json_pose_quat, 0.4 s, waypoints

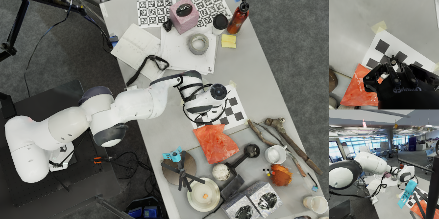R 757 -73 21, 0 0 -100, 88 47 0, 30. Camera 470 -233 1465, 6 16 -99, 92 -38 -1
{"arm": {"position": [0.757, -0.073, 0.021], "rotation": [0.000, -0.515, -0.857, 0.000], "gripper": 0.030}}

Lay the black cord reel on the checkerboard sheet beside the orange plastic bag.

{"arm": {"position": [0.755, -0.073, 0.022], "rotation": [0.004, -0.515, -0.857, 0.001], "gripper": 0.055}}
